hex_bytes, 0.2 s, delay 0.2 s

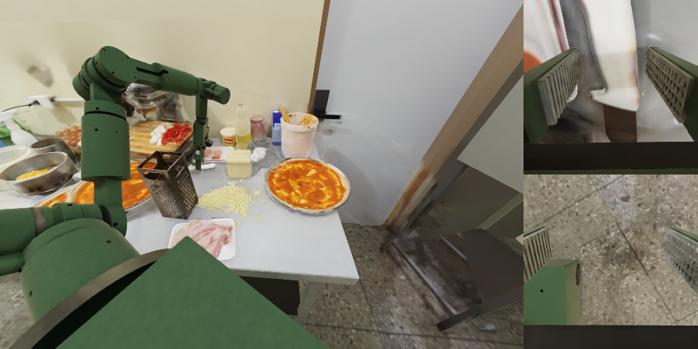R 540 589 -46, 18 95 24, 83 -1 -56, 85. L -296 477 694, -24 97 -1, 3 0 -100, 54. Base. Head 35 38. Camera 504, 0 62 79, 100 1 0

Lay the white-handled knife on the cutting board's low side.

8008008008008008000008007FF821800800800562800800800800800
